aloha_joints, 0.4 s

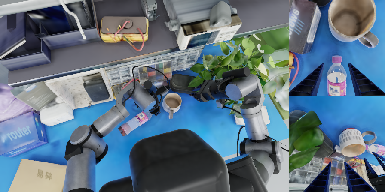R joints -14 -45 -17 -112 -66 92 64, 394 -309 167, 36 30 -88, -64 77 1, 32. L joints -69 13 -52 -72 55 78 94, 399 -111 85, 12 -33 -94, -94 -35 1, 58. Camera 88 27 1021, 38 -10 -92, -26 -97 0
[-1.204, 0.225, -0.908, -1.263, 0.953, 1.357, 1.648, 0.56, -0.241, -0.794, -0.297, -1.953, -1.151, 1.601, 1.110, 0.31]

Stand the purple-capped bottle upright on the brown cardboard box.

[-1.182, 0.195, -0.939, -1.181, 0.944, 1.290, 1.720, 0.47, -0.241, -0.794, -0.297, -1.953, -1.151, 1.601, 1.110, 0.31]
